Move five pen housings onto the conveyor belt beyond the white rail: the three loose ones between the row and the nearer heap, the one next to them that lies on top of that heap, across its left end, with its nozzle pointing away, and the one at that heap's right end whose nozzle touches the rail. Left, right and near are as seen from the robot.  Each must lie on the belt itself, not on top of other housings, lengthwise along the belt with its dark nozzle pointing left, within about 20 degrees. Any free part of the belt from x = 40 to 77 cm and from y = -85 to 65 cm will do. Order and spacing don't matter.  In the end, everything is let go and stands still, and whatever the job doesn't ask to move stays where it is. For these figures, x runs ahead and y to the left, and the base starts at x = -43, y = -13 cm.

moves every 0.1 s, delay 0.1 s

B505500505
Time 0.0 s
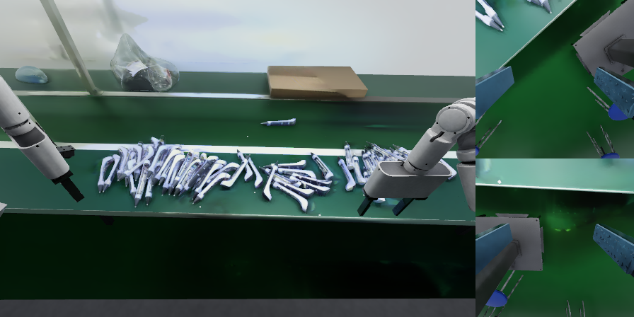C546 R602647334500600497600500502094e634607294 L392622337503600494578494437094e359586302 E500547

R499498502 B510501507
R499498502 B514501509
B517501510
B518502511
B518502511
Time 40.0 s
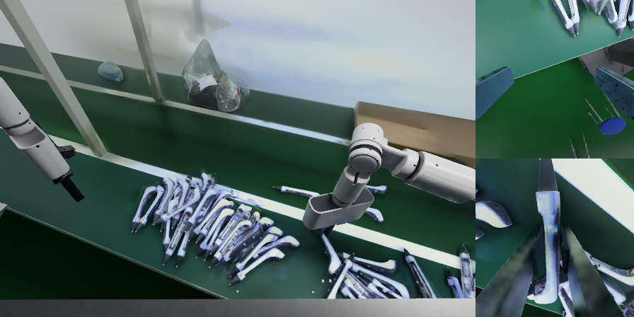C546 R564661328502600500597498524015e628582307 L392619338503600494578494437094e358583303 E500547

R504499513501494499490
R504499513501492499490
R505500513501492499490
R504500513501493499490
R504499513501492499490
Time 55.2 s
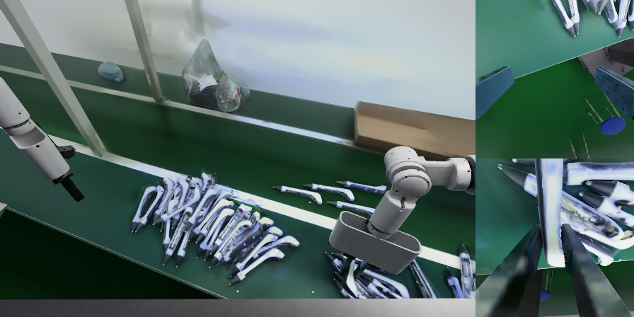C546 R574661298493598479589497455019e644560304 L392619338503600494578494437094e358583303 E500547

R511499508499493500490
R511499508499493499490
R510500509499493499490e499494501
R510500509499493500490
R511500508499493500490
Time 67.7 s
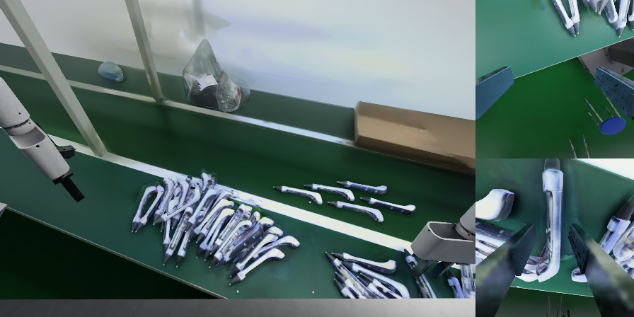C546 R632669302499599484600499491037e677557273 L396623338503600494578494438094e362586303 E500547

R500507500
R500507499
R500507500
R500508500
R500508500
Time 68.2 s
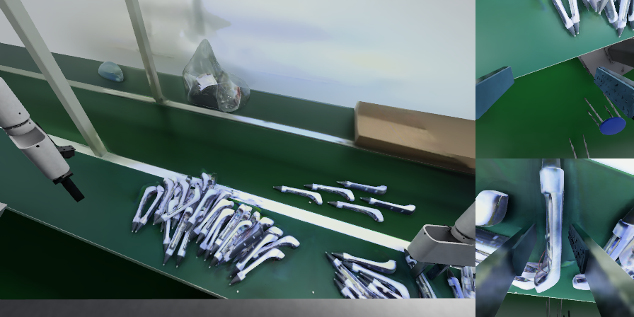C546 R632673302499599484600499491036e676559274 L396623338503600494578494438094e362586303 E500547

R500507500
R500507499
R500504499500500501464
R501501500500500501464
R500500500500500500476
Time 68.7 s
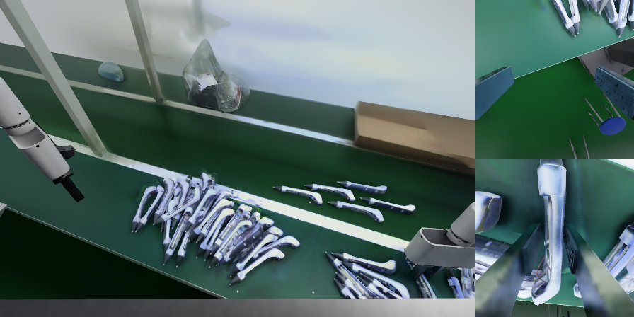C546 R632676302499599484600499492023e676560275 L396623338503600494578494438094e362586303 E500547

R500500500500500500480
R500500500500500500480
R500499500500500500480
R500494500
R500488500
R500486500
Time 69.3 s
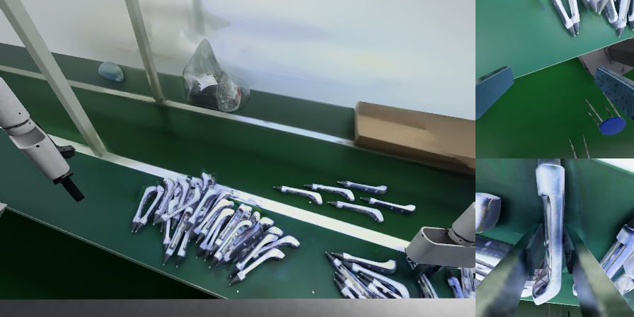C546 R633675302499599484600499491021e676560275 L396623338503600494578494438094e362586303 E500547

R500486500
R501486500
R501486500
R500486501
R500486501e500490499
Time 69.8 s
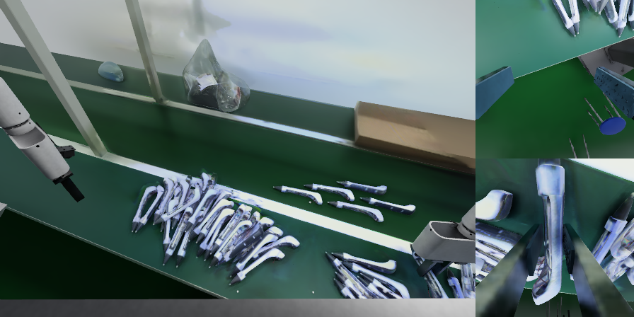C546 R633667302499599484600499491021e677557272 L396623338503600494578494438094e362586303 E500547

R500492500e500492500
R500498500
hold
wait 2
R503499506500497500490
R506499511501494500490
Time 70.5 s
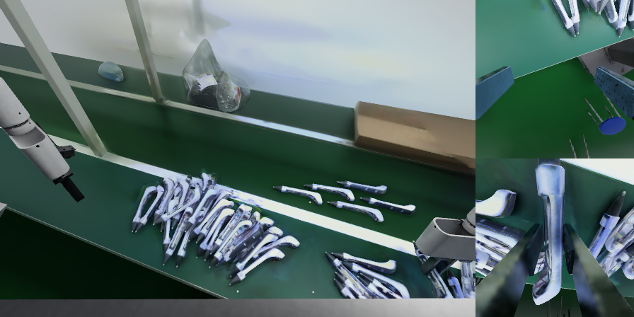C546 R633664302499599484600500493021e677554272 L396623338503600494578494438094e362586303 E500547

R506500512501493500490
R506500512501492500490
R506500512501493501490
R507500512501491501490
R506500512501489501490
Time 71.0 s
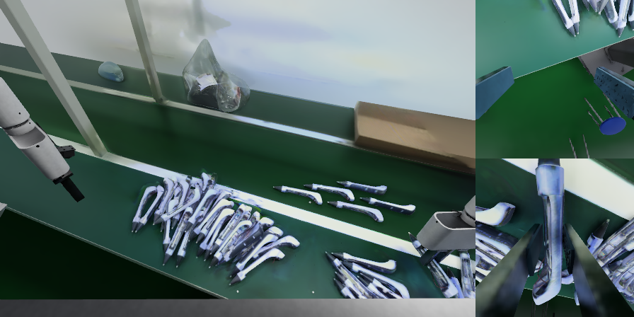C546 R636664309500599486600501507021e676554274 L396623338503600494578494438094e362586303 E500547

R506500512501488501490
R506500512501488500490
R506500512501489500490
R506500512501488501490
R506499512501488501490
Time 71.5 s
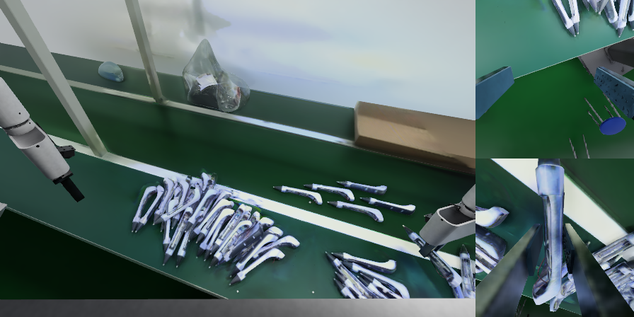C546 R640664315502599488595502530021e675555276 L396623338503600494578494438094e362586303 E500547

R507500512502489501490
R507500512502488501490
R506500512501488501490
R506500512501489500490
R506501512501489500490
